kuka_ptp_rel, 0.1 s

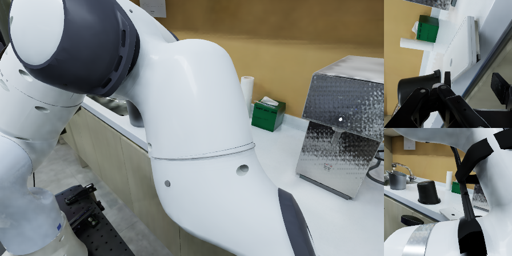R joints -44 42 -33 -124 89 77 96, 348 -368 35, 89 43 -16, -6 -25 -97, 56. Camera 25 -468 520, 61 63 -48, 71 -70 0

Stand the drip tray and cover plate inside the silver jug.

PTP_REL {A1 -0.92, A2 1.98, A3 1.81, A4 1.52, A5 0.97, A6 -1.57, A7 1.83}
GRIP(53.8)
